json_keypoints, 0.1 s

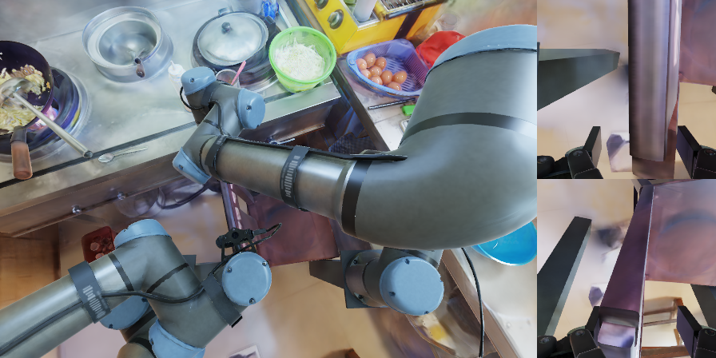R 317 121 77, -40 -10 -91, 23 -97 0, 65. L 29 81 79, -3 14 -99, 22 -96 -14, 65. Camera 68 12 765, 32 -2 -95, -3 -100 2
{"right": {"points": [364.8, 132.1, 186.8, 307.5, 161.8, 77.1, 326.7, 79.3, 77.4]}, "left": {"points": [32.1, 63.8, 197.7, 38.1, 40.0, 72.8, 19.0, 121.8, 85.1]}}

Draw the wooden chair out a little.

{"right": {"points": [367.6, 130.6, 187.8, 310.8, 160.6, 78.0, 329.2, 78.4, 78.4]}, "left": {"points": [34.9, 66.7, 196.7, 39.5, 44.2, 71.6, 21.8, 125.5, 84.7]}}
